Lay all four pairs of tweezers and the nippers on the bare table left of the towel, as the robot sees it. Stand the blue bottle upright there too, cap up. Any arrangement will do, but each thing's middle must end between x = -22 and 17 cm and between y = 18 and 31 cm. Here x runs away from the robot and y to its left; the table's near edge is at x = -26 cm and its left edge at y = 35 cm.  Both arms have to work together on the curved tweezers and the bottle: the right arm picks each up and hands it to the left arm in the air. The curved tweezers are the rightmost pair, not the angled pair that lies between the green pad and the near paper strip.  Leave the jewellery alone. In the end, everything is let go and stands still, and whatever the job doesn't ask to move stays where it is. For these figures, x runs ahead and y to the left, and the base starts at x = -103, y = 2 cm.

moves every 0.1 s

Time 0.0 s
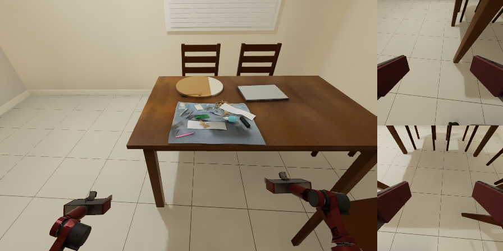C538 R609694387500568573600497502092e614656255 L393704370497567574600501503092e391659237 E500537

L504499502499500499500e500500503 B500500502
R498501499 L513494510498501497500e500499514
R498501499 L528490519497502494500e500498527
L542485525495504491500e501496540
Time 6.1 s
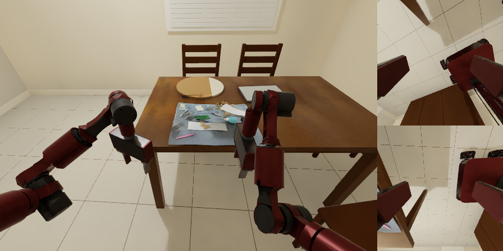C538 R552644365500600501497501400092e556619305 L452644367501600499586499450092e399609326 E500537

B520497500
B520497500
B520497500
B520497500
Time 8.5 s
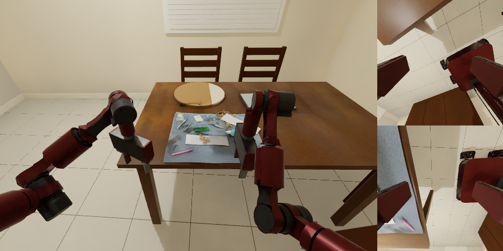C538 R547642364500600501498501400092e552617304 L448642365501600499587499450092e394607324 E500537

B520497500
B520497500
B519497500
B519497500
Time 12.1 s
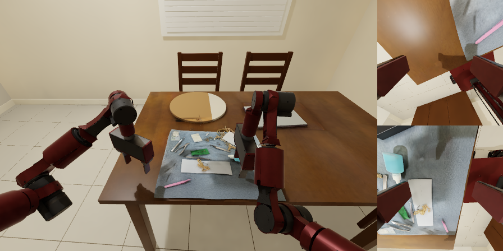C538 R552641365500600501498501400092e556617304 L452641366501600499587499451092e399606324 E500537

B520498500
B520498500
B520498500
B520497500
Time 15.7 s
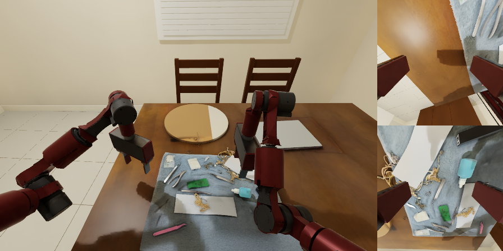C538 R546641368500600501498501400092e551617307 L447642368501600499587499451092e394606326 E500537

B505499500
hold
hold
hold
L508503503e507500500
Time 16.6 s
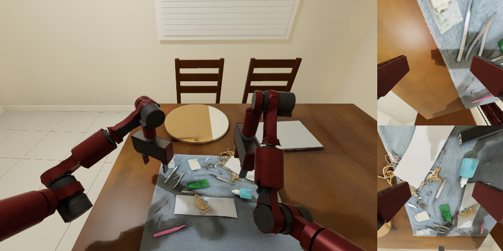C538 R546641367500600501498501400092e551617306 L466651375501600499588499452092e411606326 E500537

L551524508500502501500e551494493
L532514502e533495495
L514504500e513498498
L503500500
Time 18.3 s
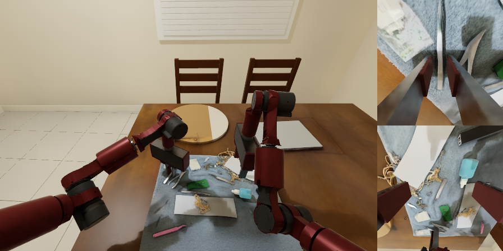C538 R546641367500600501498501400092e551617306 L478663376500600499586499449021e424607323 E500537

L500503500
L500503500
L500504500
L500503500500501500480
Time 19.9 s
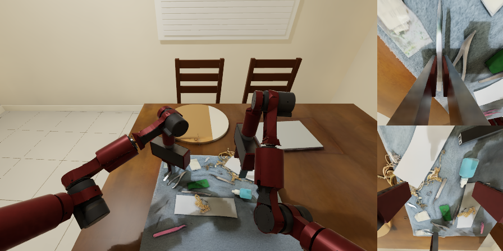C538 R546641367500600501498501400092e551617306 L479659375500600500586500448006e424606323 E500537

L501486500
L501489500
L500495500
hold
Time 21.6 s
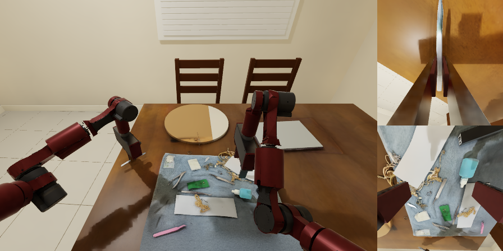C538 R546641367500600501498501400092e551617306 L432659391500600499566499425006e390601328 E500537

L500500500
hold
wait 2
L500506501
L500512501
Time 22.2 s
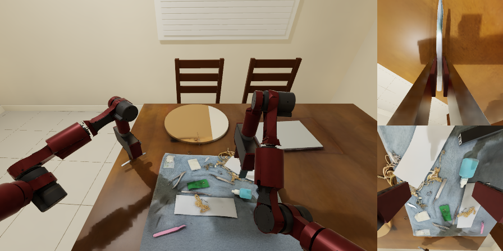C538 R546641367500600501498501400092e551617306 L433660392500600499566499425006e390601328 E500537

L501514500
L501513500
L500509500
L500505500
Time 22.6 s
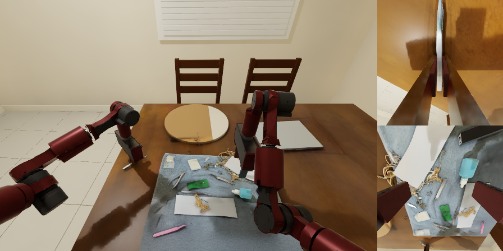C538 R546641367500600501498501400092e551617306 L433665392500600499566499425006e391603327 E500537

L500503500
L500503500
L500504500
L500502500500501500514
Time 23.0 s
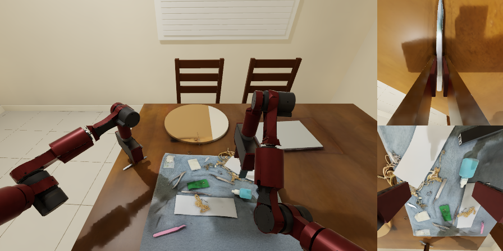C538 R546641367500600501498501400092e551617306 L433666392500600499566499425011e391603327 E500537

L500501500500501500514
hold
hold
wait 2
L500493500
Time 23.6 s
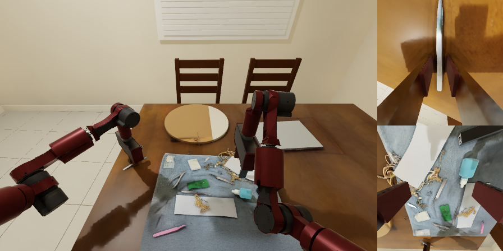C538 R546641367499600501498501400092e551617306 L433666392500600499565499424020e391603327 E500537

L499488500
L499486501
L499491501
L499491501500499500528
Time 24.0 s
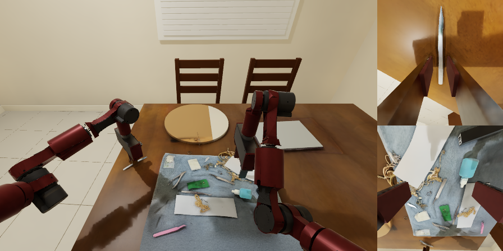C538 R546641367499600501498501400092e551617306 L433662392500600499565499424031e391601328 E500537

L500488500500499500528
L500485500500500500506
L499490500
L499496500
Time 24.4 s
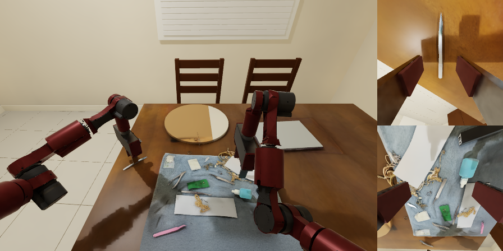C538 R546641367499600501498501400092e551617306 L433657392500600499565499424048e391599329 E500537

hold
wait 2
L507501497e505502500
L527505488499497501500e519509498
L550507476499495502500e536517494
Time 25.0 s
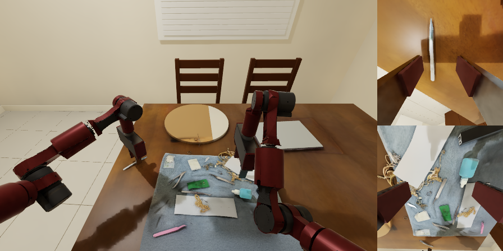C538 R546641367499600501498501400092e551617306 L440658389499600499568499427048e396602328 E500537

L568507465500494501500e549524489
L575504458500493500500e555525484
L572499456500492499500e555521482
L567493459500491499500e552516481
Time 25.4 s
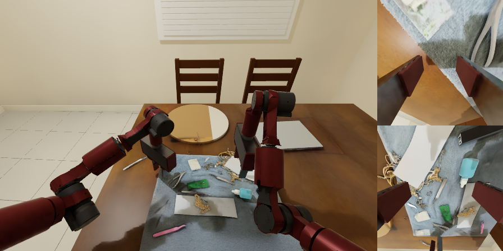C538 R546641367499600501498501400092e551617306 L470659372499600499577500436048e417611322 E500537

L552492466500492499500e542511483
L532494479501495499500e525507488
L511498492e509504495
L502499498
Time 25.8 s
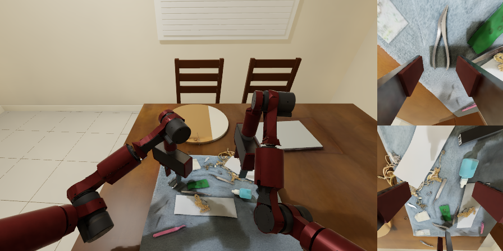C538 R546641367499600501498501400092e551617306 L481656365500600499581500441048e427613318 E500537

hold
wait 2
L500506500
L500512501
L500511500
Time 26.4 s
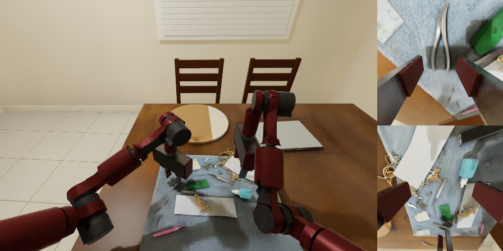C538 R546641367499600501498501400092e551617306 L482659365500600499581500441048e427614317 E500537

L500511500
L500512500
L499508500
L500504500
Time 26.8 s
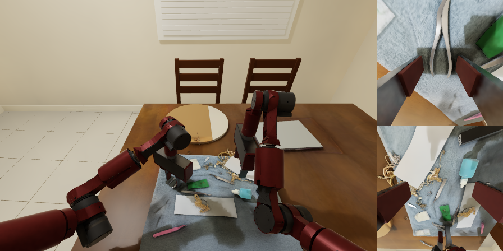C538 R546641367499600501498501400092e551617306 L481663365500600499581500441048e427616317 E500537

L500503500
L500504500
L500504500
L500502500500500499460
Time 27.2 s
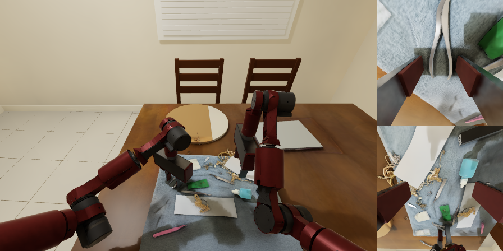C538 R546641367499600501498501400092e551617306 L482664365501600499580499440040e427616316 E500537

L500501500500500499460
L499501500500500500469
L499500500500500500469
L499500501500500500469
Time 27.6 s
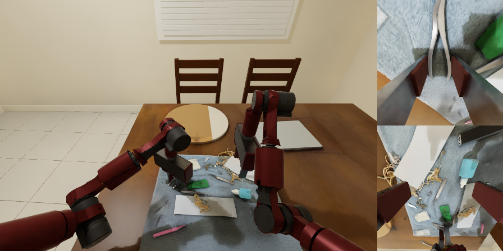C538 R546641367499600501498501400092e551617306 L482664365501600499580499440032e427616316 E500537

L500495501
L500488500
L500486500
L501486500
L501486500
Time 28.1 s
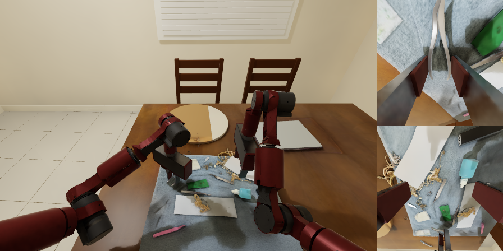C538 R546641367499600501498501400092e551617306 L481659365500600499580499441032e427615317 E500537

L501485500
L501488500
L501494500
hold
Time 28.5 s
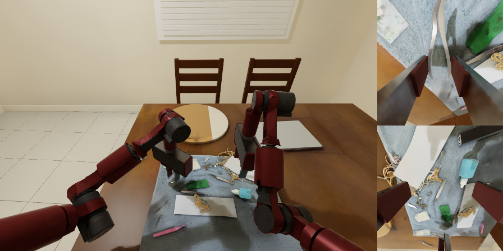C538 R546641367499600501498501400092e551617306 L482655365500600500580499441032e427613318 E500537

hold
hold
L489503504500502500490e491501503
L461508513500508500490e464504507
L427512521500514500490e434505511
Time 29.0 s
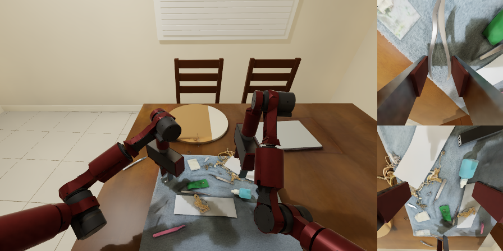C538 R546641367499600501498501400092e551617306 L470657368501600499575499433032e417614320 E500537

L404511522500518501490e414503509
L402506516500518501490e412497504
L413501510500516501490e421492499
L443498504500510501490e449493497
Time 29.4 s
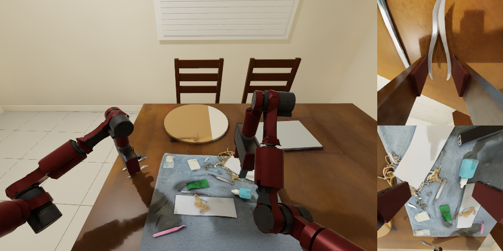C538 R546641367499600501498501400092e551617306 L434659373500600499556499417032e386613321 E500537

L477498501500503500490e480497498
L496500500
hold
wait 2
L500506501
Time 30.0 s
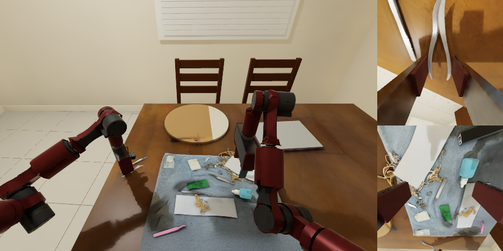C538 R546641367499600501498501400092e551617306 L431659374500600499554499416032e381613320 E500537

L500512501
L499514501
L499513501
L500508500
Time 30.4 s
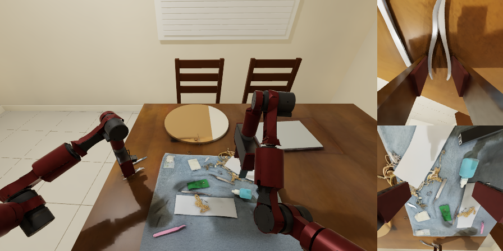C538 R546641367499600501498501400092e551617306 L431664374501600499554499416032e381614319 E500537

L500504500
L500503500
L500503500
L500504500
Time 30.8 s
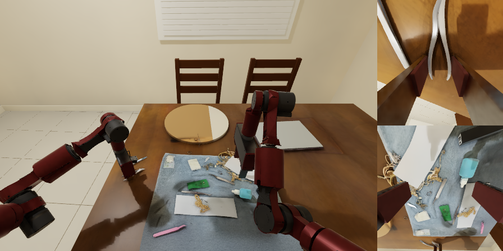C538 R546641367499600501498501400092e551617306 L431665374501600499554499416032e381615319 E500537

L500502500500500500514
L500500500500500500514
L500500500500500500508
hold
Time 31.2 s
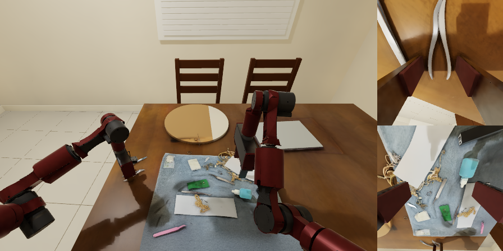C538 R546641367499600501498501400092e551617306 L431666374501600499554499416047e381615319 E500537

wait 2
L501494500
L502488500
L502486500
L501491500
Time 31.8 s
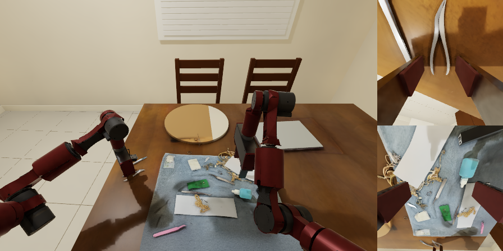C538 R546641367499600501498501400092e551617306 L431662374500600499554499416046e382614320 E500537

L500491500500500500474
L500488500500500500474
L500485501500500500491
L500485500
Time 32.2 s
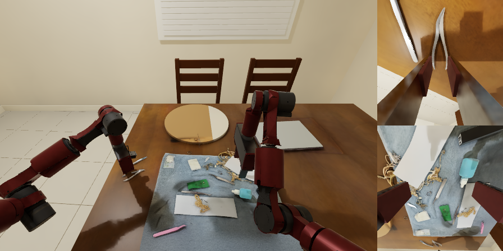C538 R546641367499600501498501400092e551617306 L431657374500600499554499416021e382612321 E500537

L501491500
L500497500
hold
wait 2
L510502498500502500500e508502501
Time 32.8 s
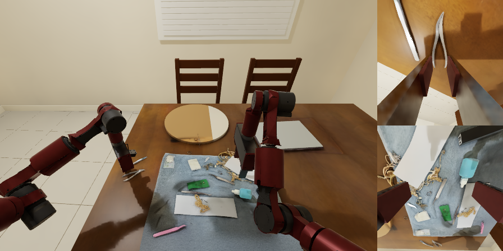C538 R546641367499600501498501400092e551617306 L432656374500600499554499416021e384611322 E500537

L534507493499509500500e527506501
L564511485499518500500e551509501
L587511476499525500500e570510498
L600507469499528500500e581506493
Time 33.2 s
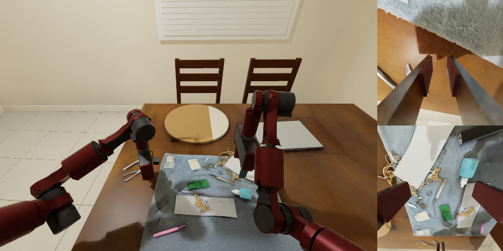C538 R546641367499600501498501400092e551617306 L461659367500600498527498404021e405614321 E500537

L599499465500528499500e580501488
L592492463501526499500e574497485
L573489468501521499500e559494485
L544491479501513499500e536495490
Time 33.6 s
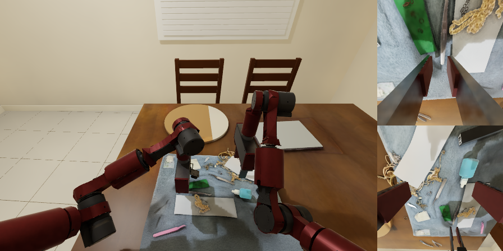C538 R547641367499600501498501400092e551617306 L495657354501600499493499400021e432613317 E500537

L517497491501505500500e513498496
L503500498
hold
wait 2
L495503502
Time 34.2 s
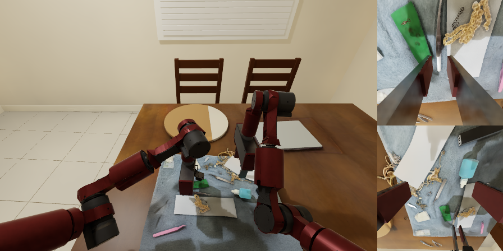C538 R546641367499600501498501400092e551617306 L497656353500600499490499400021e435613316 E500537

L490506503
L488508504499499500500
L488507504e497512493
L489506503e498513491
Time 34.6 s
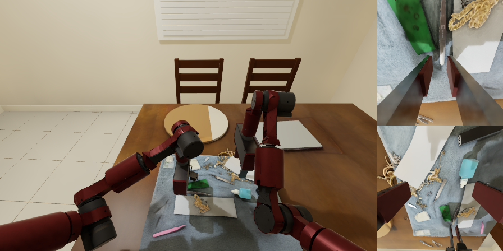C538 R546641367499600501498501400092e551617306 L492659355500600499491499400021e432616315 E500537

L494511501
L498513500
L499509499
L500505500
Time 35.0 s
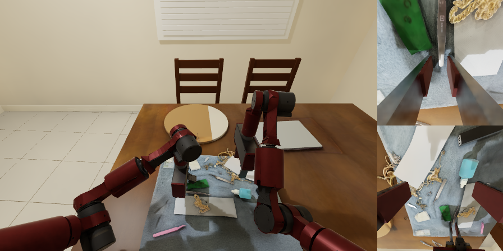C538 R546641367499600501498501400092e551617306 L491663354500600498491498400021e432618313 E500537

L500504500e505506493
L500503500e505507492
L501503499
L500502500500500500480
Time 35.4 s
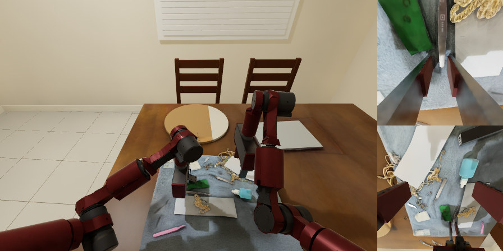C538 R546641367499600501498501400092e551617306 L491663354500600499490499400014e433620312 E500537

L500501500500500500480
L496503501500498500494
L499499500500499500494
L499501500500500500494
